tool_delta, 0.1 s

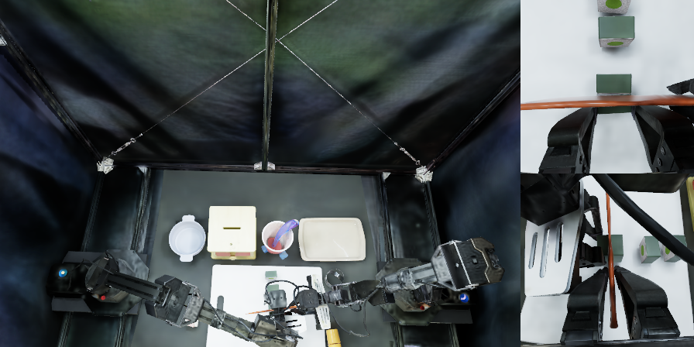R 115 1182 117, -75 65 -11, -13 1 99, 5. L 64 1231 95, -7 90 43, 99 0 15, 36. Camera 1254, 1 90 43, 100 -1 0

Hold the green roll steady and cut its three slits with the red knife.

R504505500499501501495 L499500500501500499486
